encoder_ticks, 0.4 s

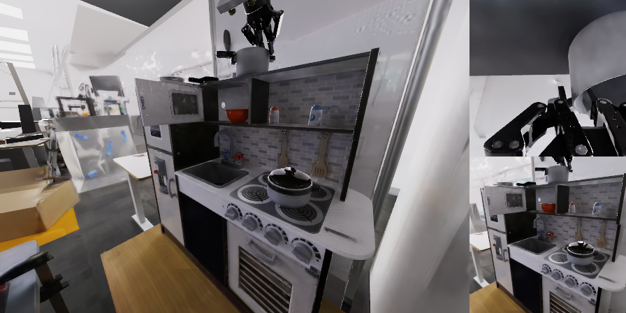R joints -12 24 2 -69 7 131 -13, 811 -135 519, 62 0 -78, 2 100 2, 26. Camera 281 -414 324, 75 60 -29, 62 -78 -1
1912,2317,2066,1258,2129,3536,1895,26

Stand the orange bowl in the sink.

1910,2252,2066,1226,2126,3502,1893,36
